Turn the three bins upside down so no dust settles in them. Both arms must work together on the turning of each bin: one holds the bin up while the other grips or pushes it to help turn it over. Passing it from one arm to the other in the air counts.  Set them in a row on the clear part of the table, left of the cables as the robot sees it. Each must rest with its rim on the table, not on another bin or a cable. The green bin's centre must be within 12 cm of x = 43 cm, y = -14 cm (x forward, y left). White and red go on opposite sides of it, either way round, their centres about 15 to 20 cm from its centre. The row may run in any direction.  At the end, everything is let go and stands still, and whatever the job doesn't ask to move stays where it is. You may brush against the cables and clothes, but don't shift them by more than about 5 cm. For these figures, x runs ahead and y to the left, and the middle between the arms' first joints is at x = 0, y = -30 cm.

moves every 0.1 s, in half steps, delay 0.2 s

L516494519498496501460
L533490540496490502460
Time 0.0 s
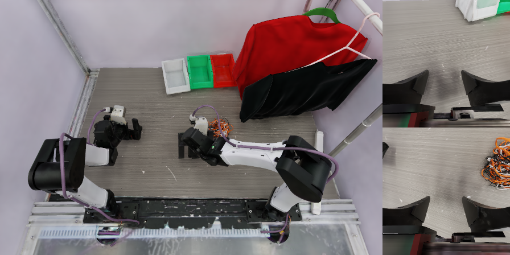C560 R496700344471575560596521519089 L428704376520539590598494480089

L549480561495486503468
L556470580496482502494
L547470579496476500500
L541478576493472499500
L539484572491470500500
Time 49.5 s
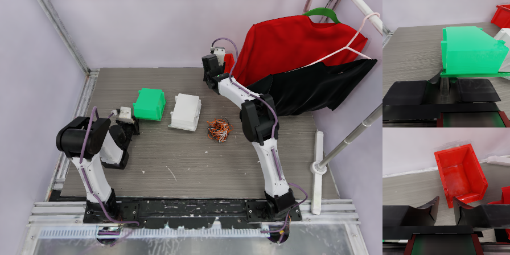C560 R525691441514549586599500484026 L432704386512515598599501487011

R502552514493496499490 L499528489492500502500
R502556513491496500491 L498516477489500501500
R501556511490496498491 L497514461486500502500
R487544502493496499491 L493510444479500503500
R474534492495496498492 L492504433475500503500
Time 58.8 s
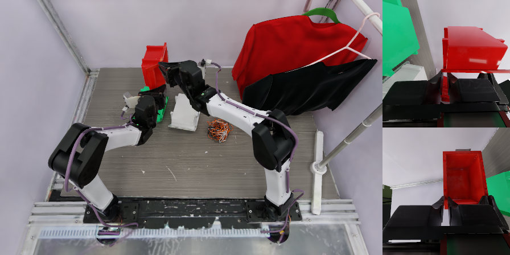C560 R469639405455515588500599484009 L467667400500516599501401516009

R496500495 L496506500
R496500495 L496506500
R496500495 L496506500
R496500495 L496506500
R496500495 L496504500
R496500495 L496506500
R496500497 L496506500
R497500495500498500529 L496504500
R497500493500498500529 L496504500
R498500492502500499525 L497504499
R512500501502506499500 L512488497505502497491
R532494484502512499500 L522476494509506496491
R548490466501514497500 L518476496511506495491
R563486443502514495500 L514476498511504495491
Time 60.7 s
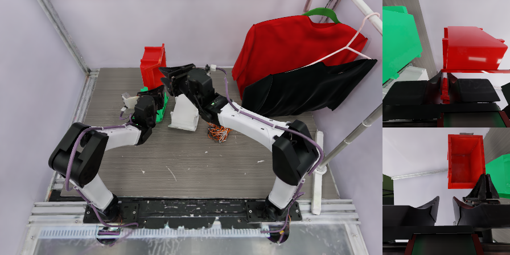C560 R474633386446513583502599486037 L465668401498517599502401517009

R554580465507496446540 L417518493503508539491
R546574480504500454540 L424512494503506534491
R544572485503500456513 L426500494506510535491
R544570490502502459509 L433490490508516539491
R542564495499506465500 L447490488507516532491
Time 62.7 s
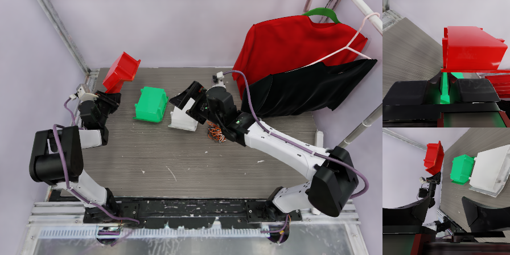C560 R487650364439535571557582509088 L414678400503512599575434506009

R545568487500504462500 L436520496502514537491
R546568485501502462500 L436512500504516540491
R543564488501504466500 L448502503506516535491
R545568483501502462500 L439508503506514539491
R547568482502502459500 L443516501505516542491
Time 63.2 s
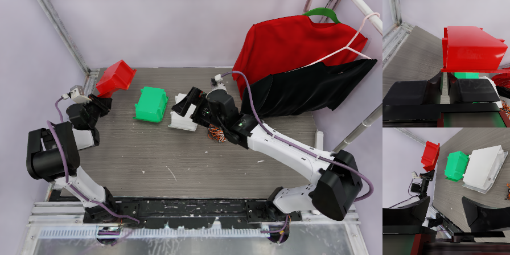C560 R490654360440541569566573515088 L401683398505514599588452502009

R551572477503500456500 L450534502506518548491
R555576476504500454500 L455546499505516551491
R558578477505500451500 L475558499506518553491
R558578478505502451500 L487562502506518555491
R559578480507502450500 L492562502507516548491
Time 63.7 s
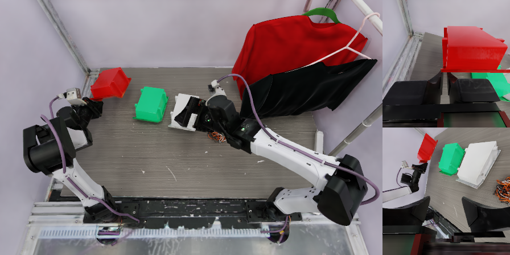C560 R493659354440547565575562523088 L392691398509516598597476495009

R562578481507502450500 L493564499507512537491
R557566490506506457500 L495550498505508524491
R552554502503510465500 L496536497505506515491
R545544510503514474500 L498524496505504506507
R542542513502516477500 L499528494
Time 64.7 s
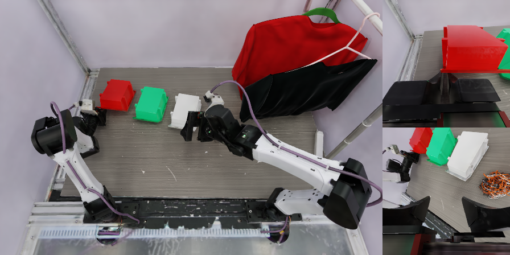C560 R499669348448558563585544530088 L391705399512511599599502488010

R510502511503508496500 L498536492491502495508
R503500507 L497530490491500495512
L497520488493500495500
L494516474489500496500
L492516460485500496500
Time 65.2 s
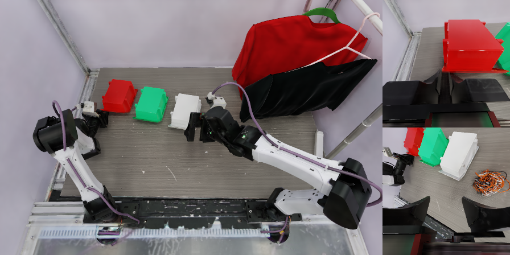C560 R501670350454559566588540526088 L392708398512512599599502487023

L491512440479500497500
L492506428473502495500
L494486432471502496500
L498472441469504495500
L506458453468504493540
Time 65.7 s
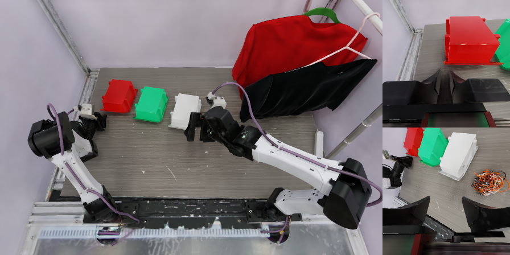C560 R501670350454559566588540526088 L389705392511517598599503489023

L511462459464504491540
L512476465463502489540
L508500471467502487527
L508508476469500486523
L509512478472500487511
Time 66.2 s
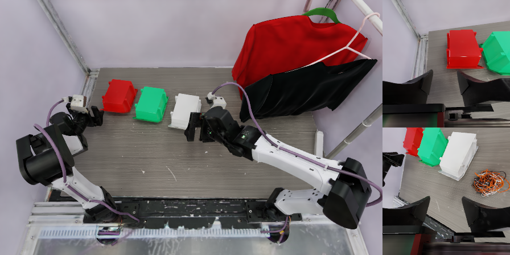C560 R501670350454559566588539526088 L388689389511523597599507487077

L507500483477500489500
L503488488482500491500
L503488488485500492500
L503494488485498492500
L505496487485498492500
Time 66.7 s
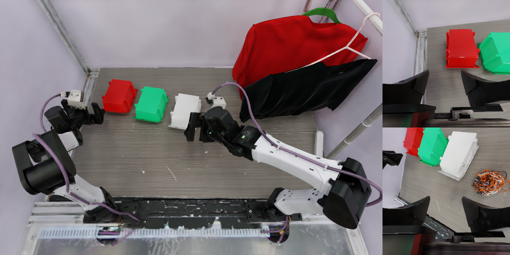C560 R501670349454559566588540526088 L388686388512530595599503487087

L503494488486498494500
L504490489488500494500
L506494488488500494500
L507500488490500494500
L507504488490500494500
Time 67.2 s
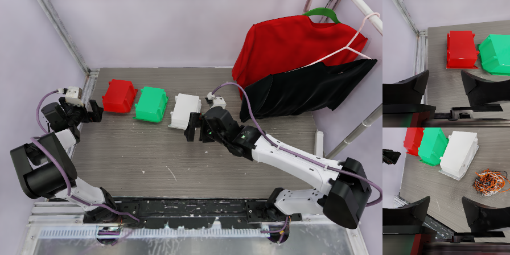C560 R501670349454559566588540526088 L388684388511533594599502487087

L506504488491500495500
L506502490491500495500
L506502490493500495500
L505500493494500496500
L505504493496500495500
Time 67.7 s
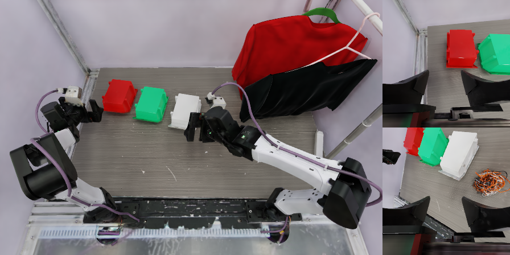C560 R501670349453559566588540526088 L388684387511535593599501488087

L505506496496500495500
L503506496
hold
hold
hold
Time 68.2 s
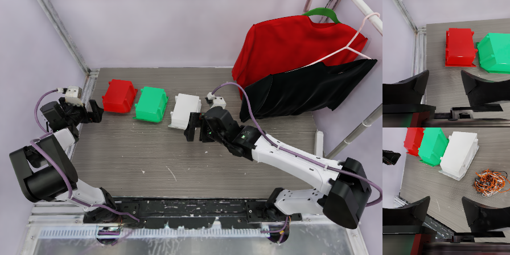C560 R501670349453559566588540526088 L389684386512537592599499488087

hold
hold
hold
hold
hold
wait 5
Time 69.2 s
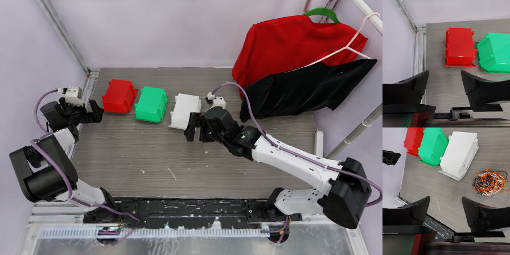C560 R501670349453559566588540526088 L389684386512537592599499488087

hold
hold
hold
hold
hold
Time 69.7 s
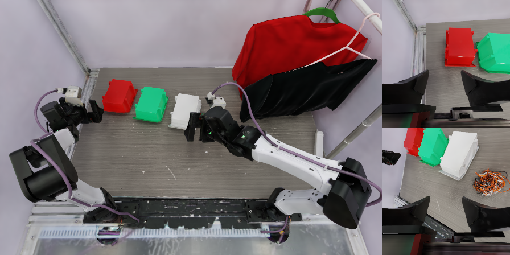C560 R501670349453559566588540526088 L389684386512537592599499488087

done
